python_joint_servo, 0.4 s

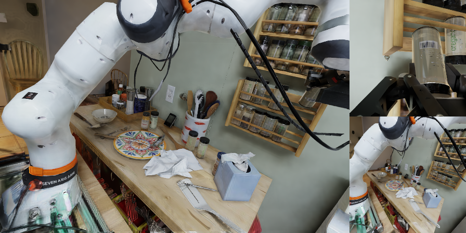R joints -30 34 -32 -64 82 98 -92, 667 -452 459, 81 37 -45, -42 91 -1, 46. Camera -87 -508 507, 70 61 -38, 70 -69 18
arm.servo_j([-0.522, 0.591, -0.555, -1.120, 1.430, 1.717, -1.604])
arm.gripper.move(0.046)

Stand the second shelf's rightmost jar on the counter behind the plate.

arm.servo_j([-0.508, 0.514, -0.571, -1.211, 1.382, 1.677, -1.630])
arm.gripper.move(0.006)
